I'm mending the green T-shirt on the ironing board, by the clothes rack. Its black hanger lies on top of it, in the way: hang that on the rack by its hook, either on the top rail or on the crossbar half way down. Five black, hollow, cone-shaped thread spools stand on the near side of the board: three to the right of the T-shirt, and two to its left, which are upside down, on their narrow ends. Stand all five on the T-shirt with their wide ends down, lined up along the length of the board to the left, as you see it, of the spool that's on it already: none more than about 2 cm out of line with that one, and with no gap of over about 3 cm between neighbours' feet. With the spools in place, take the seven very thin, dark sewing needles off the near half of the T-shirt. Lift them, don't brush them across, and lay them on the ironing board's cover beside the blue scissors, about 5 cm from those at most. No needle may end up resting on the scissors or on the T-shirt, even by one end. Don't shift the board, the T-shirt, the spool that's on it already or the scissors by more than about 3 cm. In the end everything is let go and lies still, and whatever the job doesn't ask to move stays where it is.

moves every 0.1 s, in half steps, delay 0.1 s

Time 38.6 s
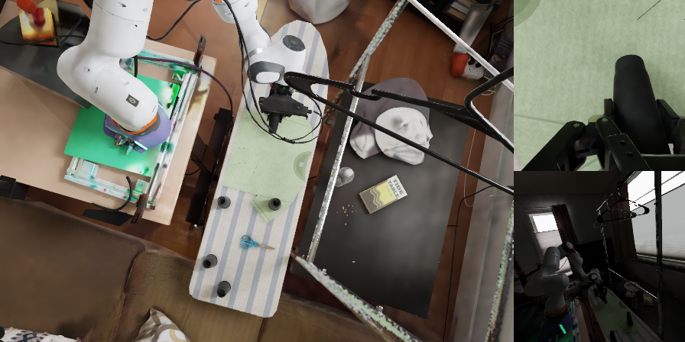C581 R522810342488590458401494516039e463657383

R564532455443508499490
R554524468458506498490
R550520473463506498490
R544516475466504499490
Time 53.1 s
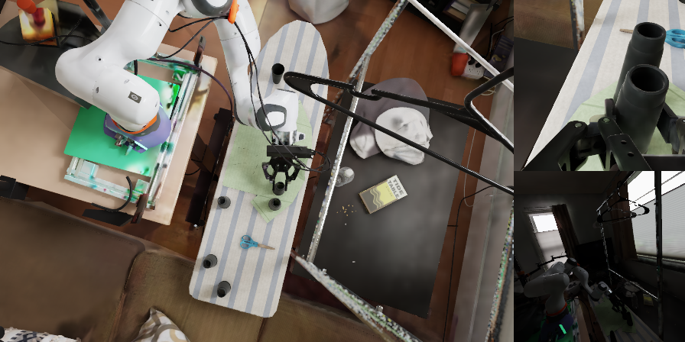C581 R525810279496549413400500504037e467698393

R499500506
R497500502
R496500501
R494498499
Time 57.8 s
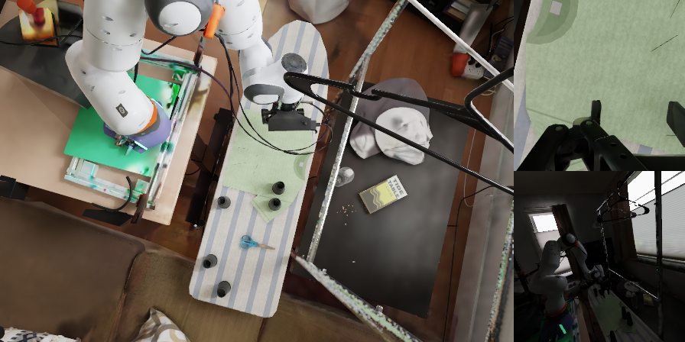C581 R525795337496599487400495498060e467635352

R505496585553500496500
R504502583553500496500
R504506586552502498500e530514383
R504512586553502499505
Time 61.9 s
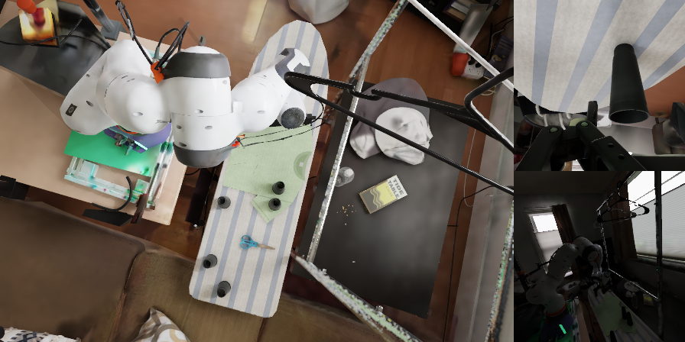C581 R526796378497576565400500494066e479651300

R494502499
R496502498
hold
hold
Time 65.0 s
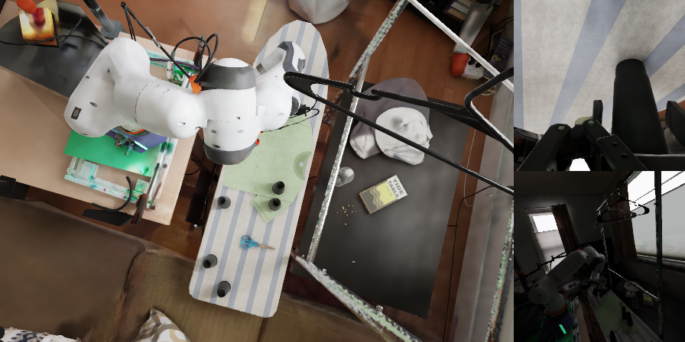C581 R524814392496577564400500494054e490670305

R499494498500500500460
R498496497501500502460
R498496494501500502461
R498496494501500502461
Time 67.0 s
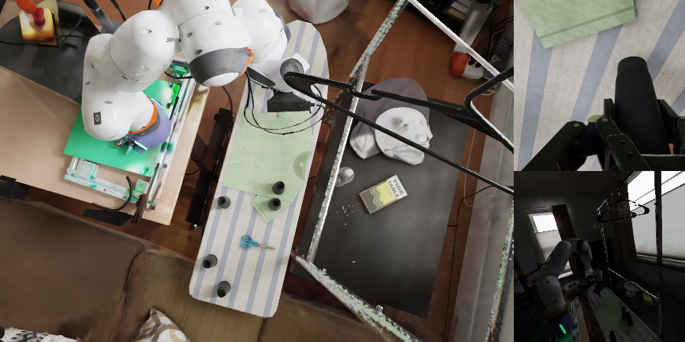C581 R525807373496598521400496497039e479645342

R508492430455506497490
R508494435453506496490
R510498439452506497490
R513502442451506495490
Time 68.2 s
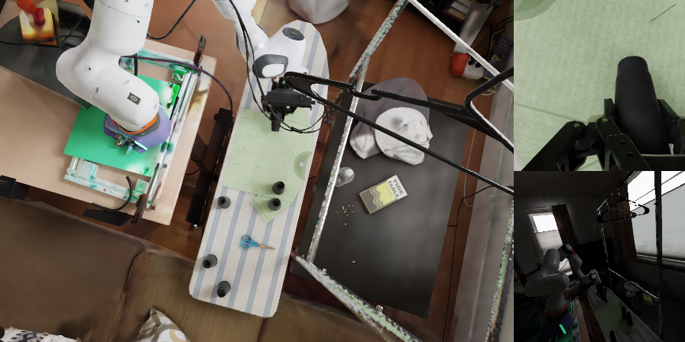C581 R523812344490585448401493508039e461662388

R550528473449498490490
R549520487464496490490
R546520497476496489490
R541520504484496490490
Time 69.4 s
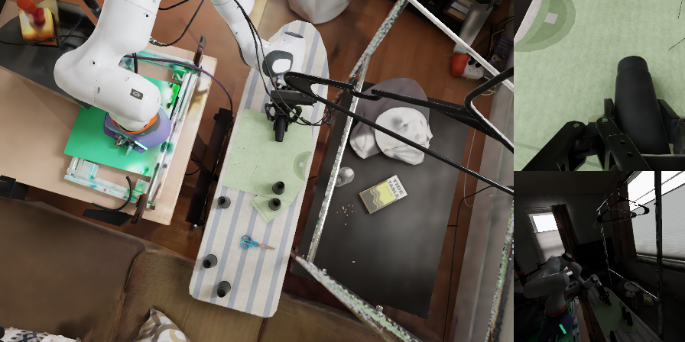C581 R527819337491570429400497509039e459682397

R522508521499498493490
R522506521499498493490
R520506522499498493490
R518506519
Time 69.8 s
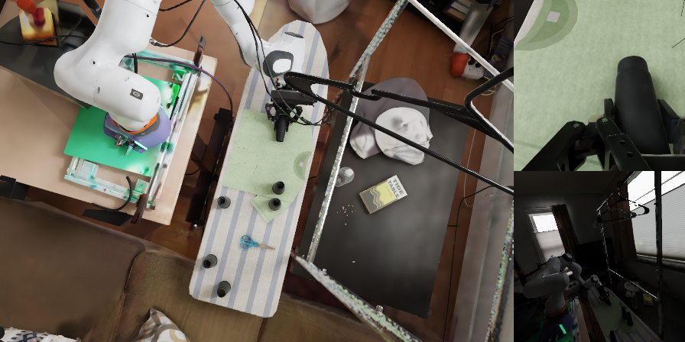C581 R528820338493571429400498509039e459683398

R511504511
R505502503
hold
hold
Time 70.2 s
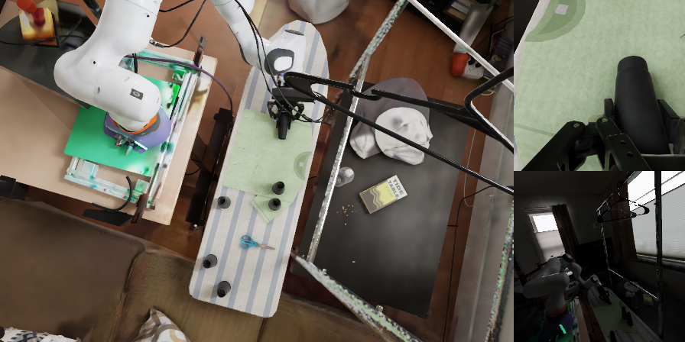C581 R530821340494570429400500508039e459684398

hold
hold
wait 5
R499498498500500500527
R497498500500500500527
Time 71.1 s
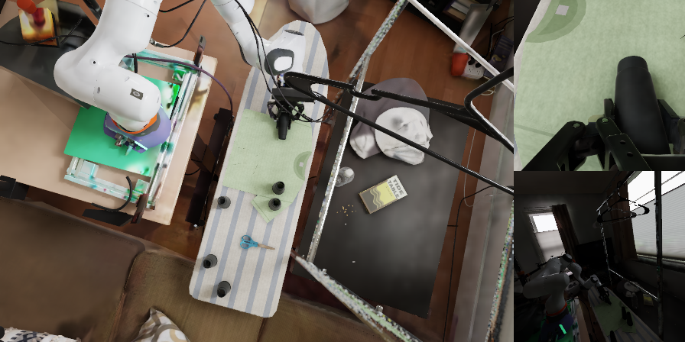C581 R530821340494570429400500508039e459684398

R497498500500500500527
R497498500500500500519
R497498500500500500511
hold
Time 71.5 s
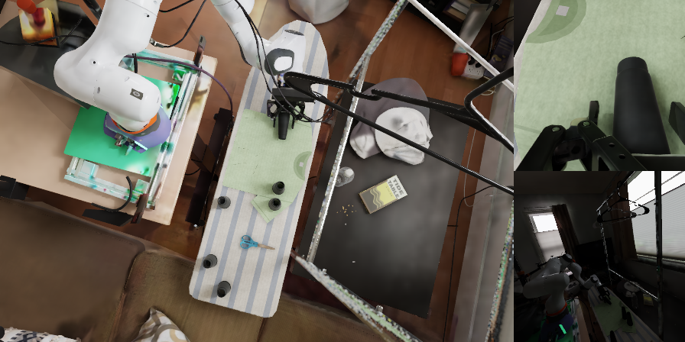C581 R530821340495570429400500508066e459684398

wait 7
R500500503510500500500
R500500503517500499500
R500500503532500498500
R498498504546500500500
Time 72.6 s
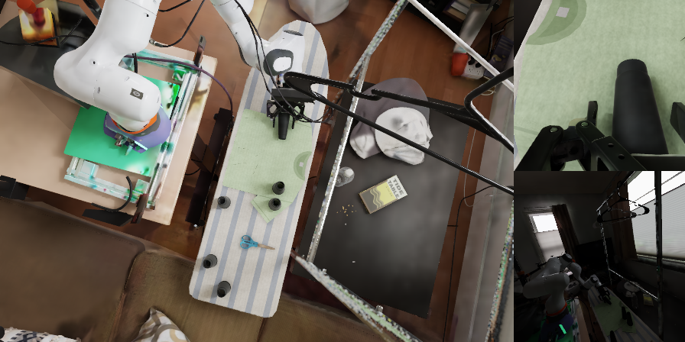C581 R530820339496572431400502507066e460681396

R495498507556502500500
R495494509561502500500
R495492514564502501500
R495488517563502499500
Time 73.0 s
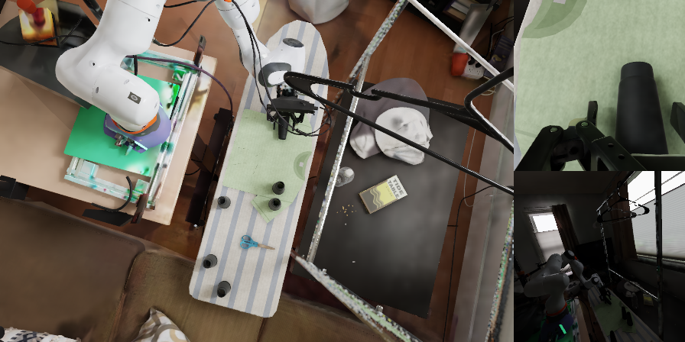C581 R530822338497586449400501508066e467672387

R498486520560500499500
R500484520558500496500
R502484519552498495500
R505482516549498495500
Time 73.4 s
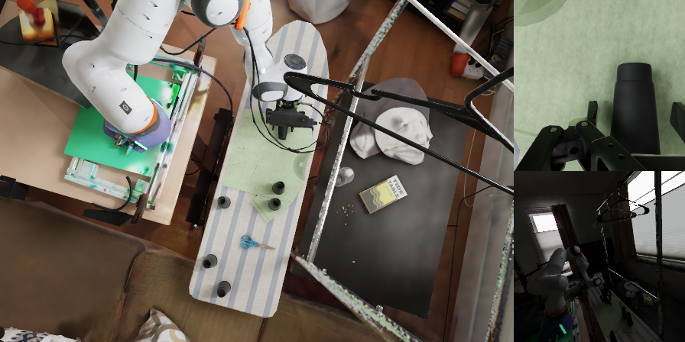C581 R529822339496596473400499509066e478662369

R505482513546498494500e545450337
R509482511543498494500
R511484507539498492500
R511484504537498492500
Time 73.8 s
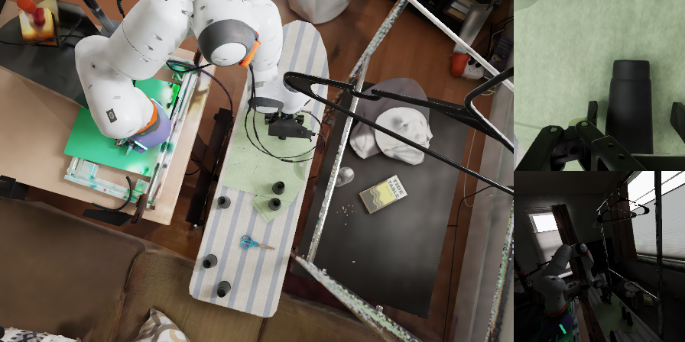C581 R528822340497600494400497509066e485656347

R511486504537498492500
R511486504537498492500
R514488502537496492500
R516490498535496490500
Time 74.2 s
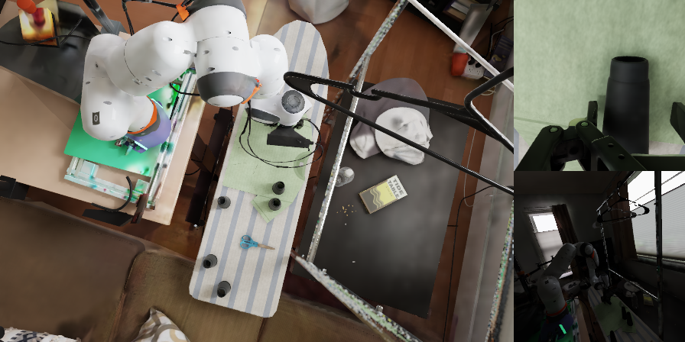C581 R528821341498599512401496510066e487656326

R516494498537498489500
R514500499540498489500
R516504500543498489500
R517506499543498489500
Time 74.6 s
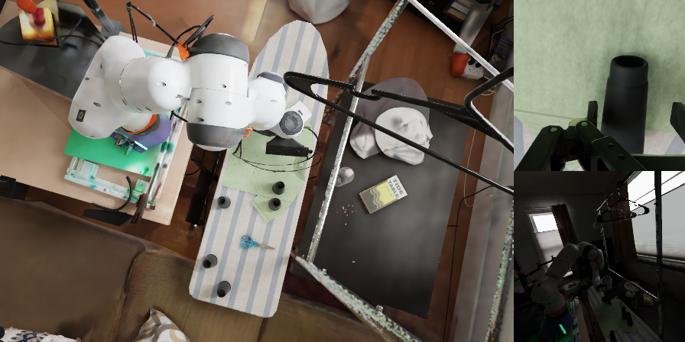C581 R527820341500595532400497509066e483659302

R518508501545498490500
R524508501545500490500e438590340
R530506502541500491500
R533506500535500490500
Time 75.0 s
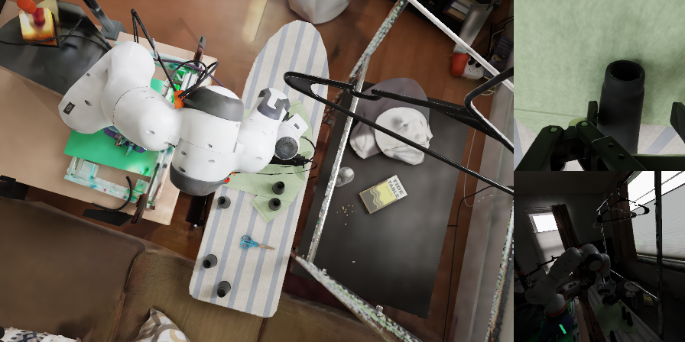C581 R525820341500588548400496508066e478666285

R536506500524500491500
R534504501515500490500
R532502502508500491500
R531498501504498492500
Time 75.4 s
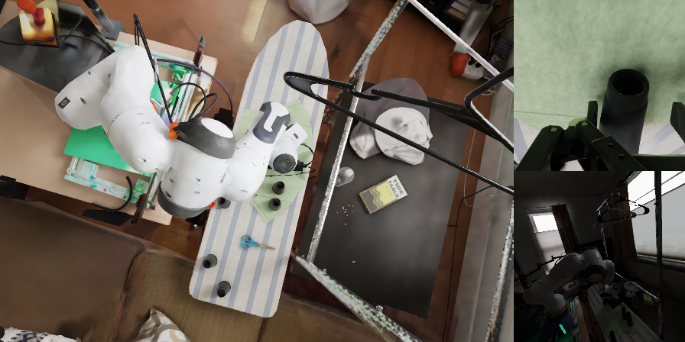C581 R526822342502583556400497508066e473672276

R530496497504498492500
R529498492502500493500
R524500491502500493500
R512502493
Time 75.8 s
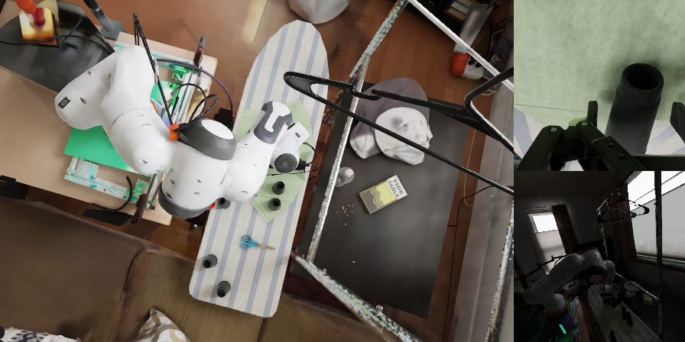C581 R529821342504582556400499508066e473673275

R505502496
hold
hold
R498498504
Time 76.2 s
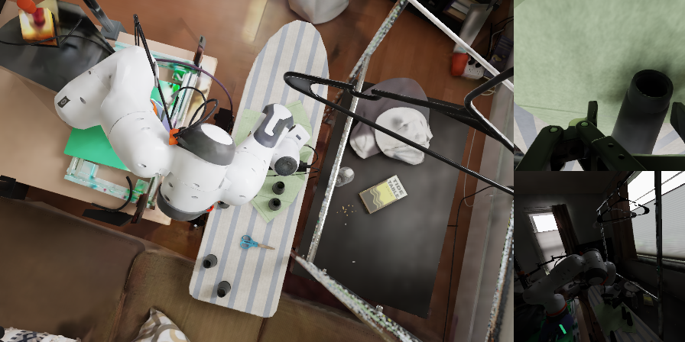C581 R530822341505582557400500508066e472674274

R500498503
R498498501
hold
hold
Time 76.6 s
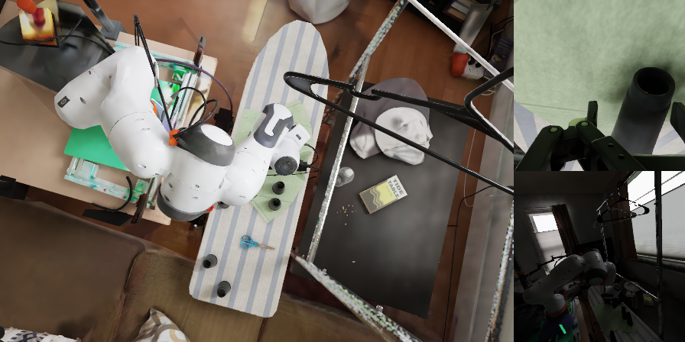C581 R530821342505581558400501508066e472675274

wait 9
R492502499498498501490
R486504498498496501490
R488504497498496501460
R490502497498496501460
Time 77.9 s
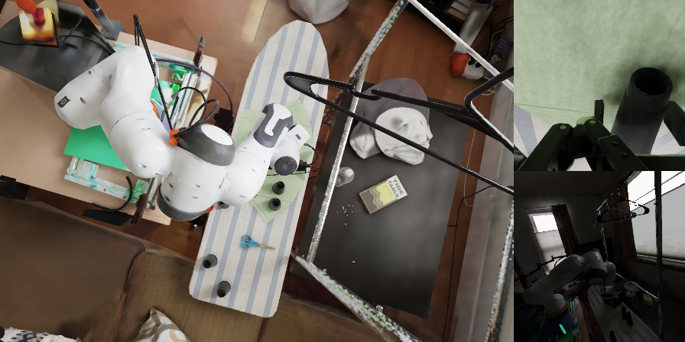C581 R529822342504582558400500508053e472675274

R495500497498498501460
R496500495497498500460
R496500495497498500464
R496500495497498500464
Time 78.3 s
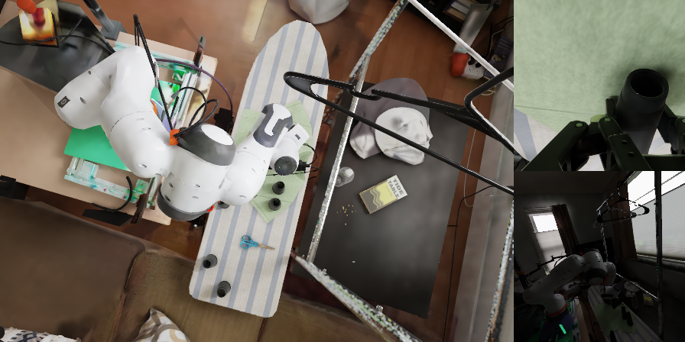C581 R529822342504582558400499507036e473675274

R496500495499498498464
R498500497
hold
hold
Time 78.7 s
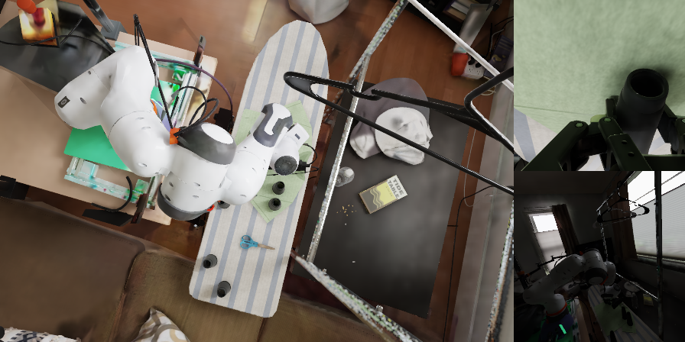C581 R529822342503582557400500506036e473674274

hold
R499482498492500499490
R500464497483500501490
R501440494468500502490
R504422492457502503490
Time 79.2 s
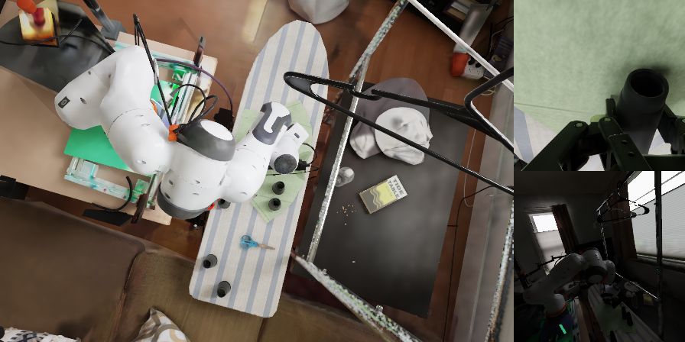C581 R528820341503584553400500505036e474668280

R505426483450504504490
R503436475446504502490
R502452468448506502490
R502466463451508503490
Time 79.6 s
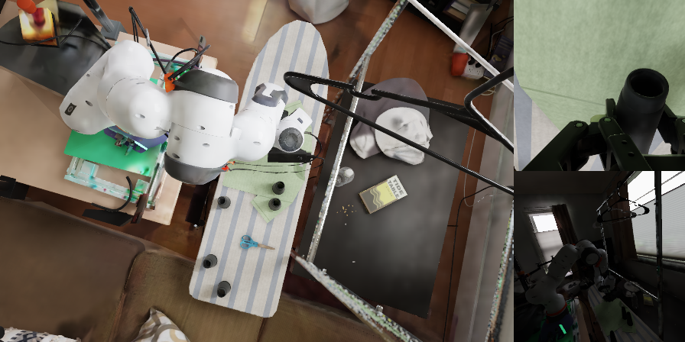C581 R528812338500595531400500502036e478653299

R502476463457508501490
R501482466459510499490
R499488470463510498490
R499490473464508500490
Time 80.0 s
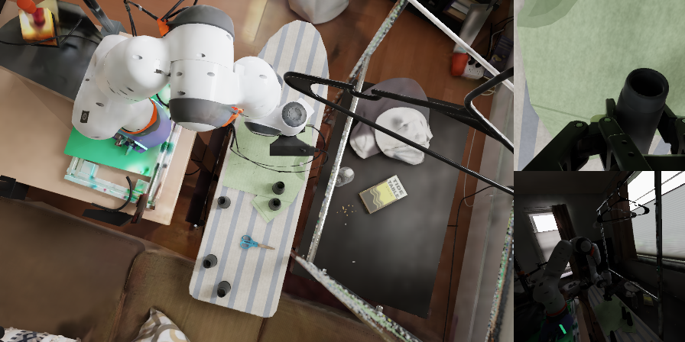C581 R529808332499600509400499502036e479645321

R497492474464508500490
R496494472464508500490
R495496471463506501490
R492498471461506502490
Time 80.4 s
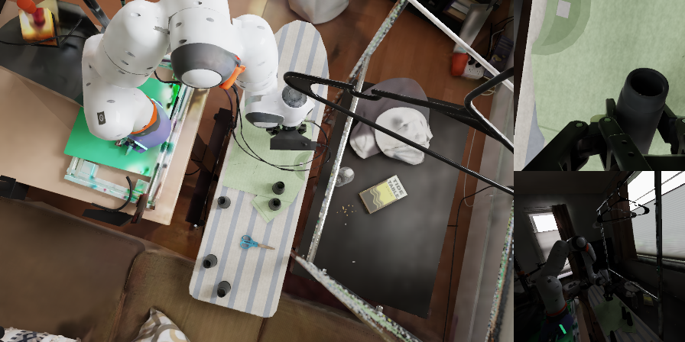C581 R530806327501599490400501503036e478643340

R492500468460504504490
R493504462457504503490e484538622
R495508455452504504490
R498510448448504502490
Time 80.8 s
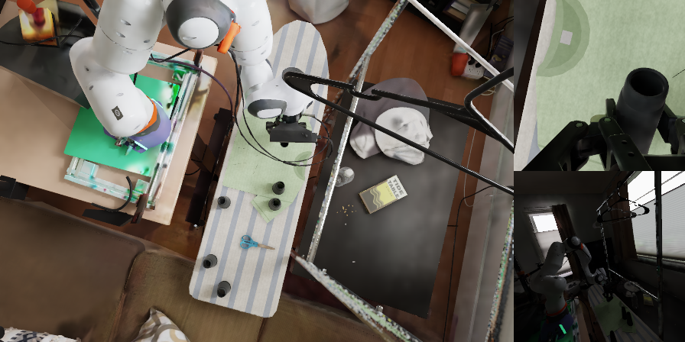C581 R528803323499596470400500503036e473645358

R504510444443504502490
R511510443440502501490
R517510441437502501490
R520508438436500499490
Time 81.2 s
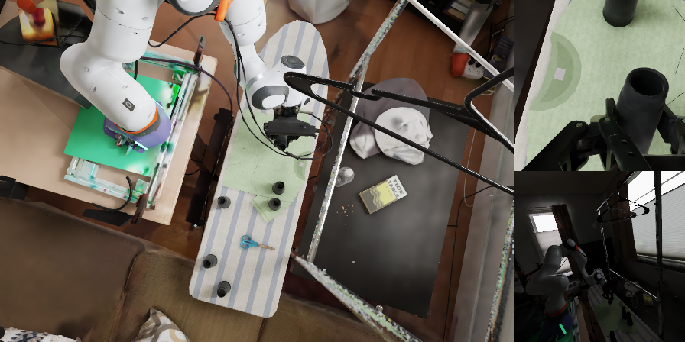C581 R526801317496585447400498505036e468652375

R523506436436500499490
R522506434436498499490
R522512424436498499490
R523518416438498498490
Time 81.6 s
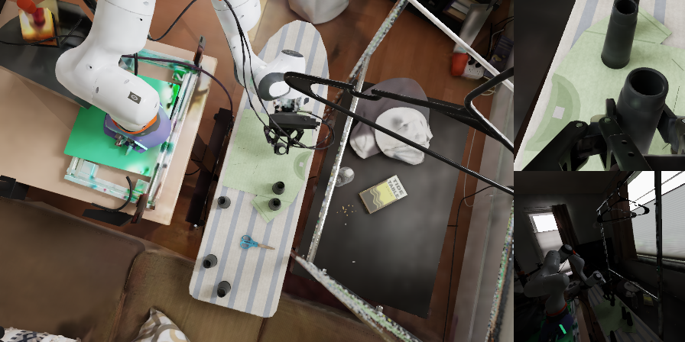C581 R526799309495567426400498505036e463665388

R523520431453498499490e504622540
R521530436468498498490e516600518
R517536444480498498490
R512536450488500497490
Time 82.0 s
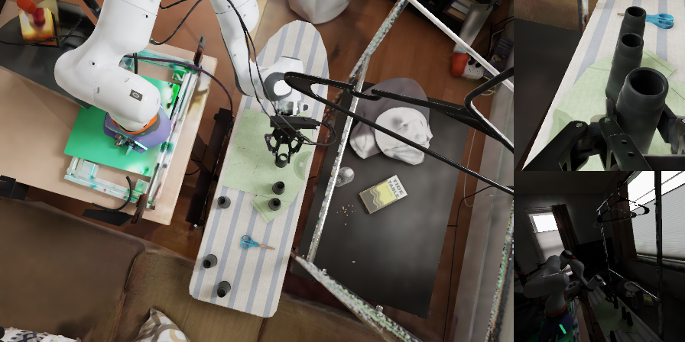C581 R527800301496553415400499504036e462677394

R510538454493502498490
R510536467
R510540474
R511544481
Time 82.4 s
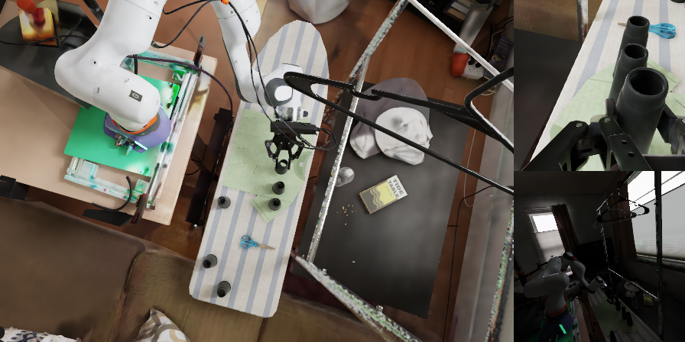C581 R527802296495550414400499505036e464681394

R509548485
R506552488
R504554489
R503556490
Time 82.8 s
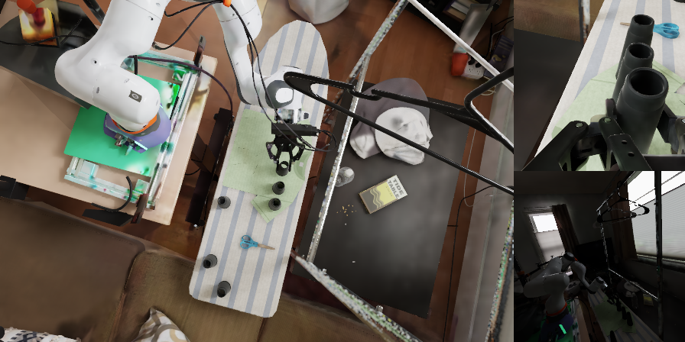C581 R528804295496550413400499504036e465684394

R503550490
R503546490
R503540490
R501538492
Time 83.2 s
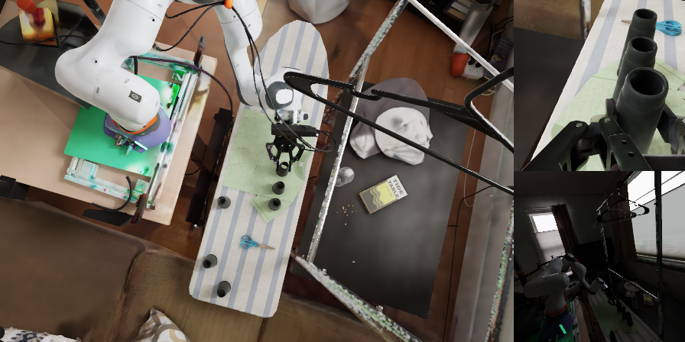C581 R528805295496550413400499504036e465685393

R501538492
R501538492
R501534492
R501522492
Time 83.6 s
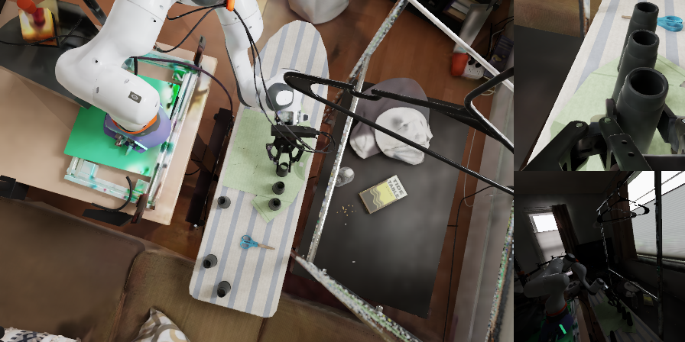C581 R528808295496550414400500505036e466686393

R502510496
hold
R501500504
R501500504
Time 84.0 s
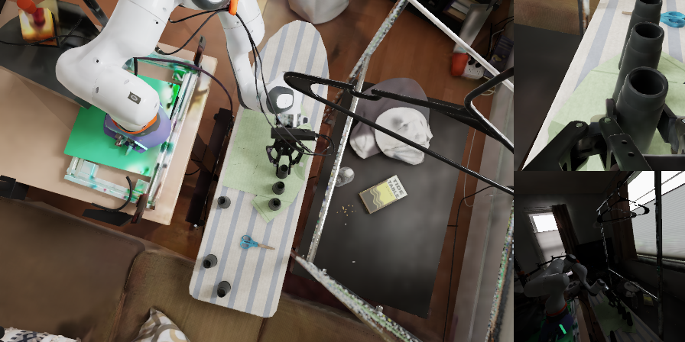C581 R529810294496550414400500505036e468688392

R501500504
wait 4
R500500503500500500524
R500500503500500500524
R500500503500500500524
R497498500500500500517
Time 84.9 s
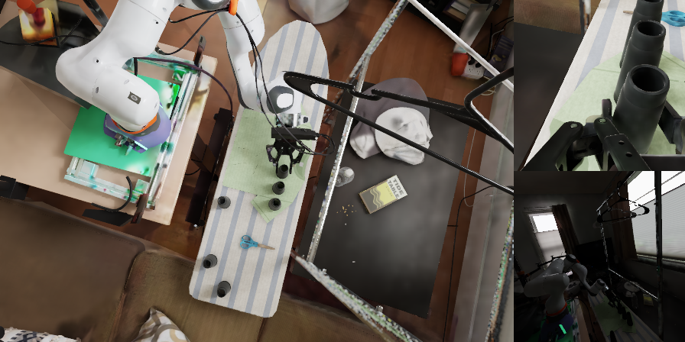C581 R529810295496551414400500504051e468688392

R496494495498500501508
R497494492
R497494492
R497492492
R496492495
R496492495
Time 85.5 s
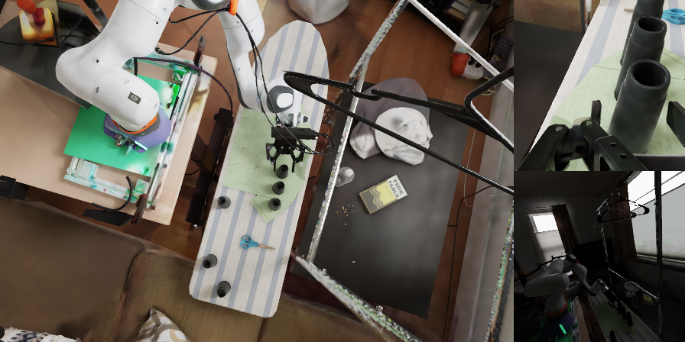C581 R529811295496551414400500504060e467688392

R498494497
R499494498
R498478514
R501462530
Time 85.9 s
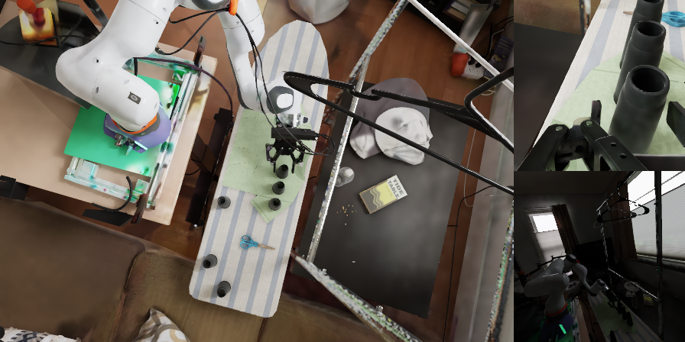C581 R529810294496550414400500504060e467687393

R494430553504502499500
R485404575509506498500
R460406569519514495500
R438416554531522491500
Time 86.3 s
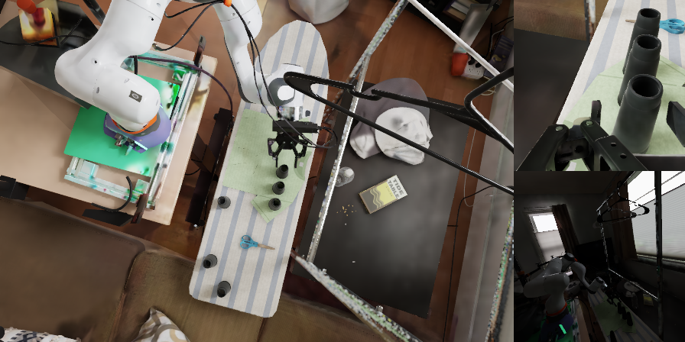C581 R530800301498550414400503505060e463680394

R418436531540528489500
R408450519546534487500
R410462515549534485500
R413468515552532482500
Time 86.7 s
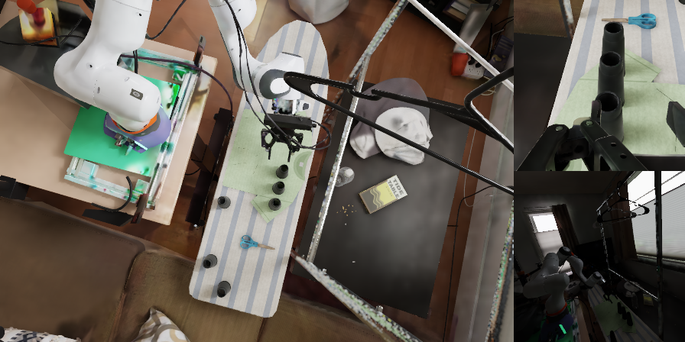C581 R519790302490564424403509521060e459660388

R415474508554532481500e490354393
R416478503554530481500e492358379
R417484491554532481500
R418488486554532478500
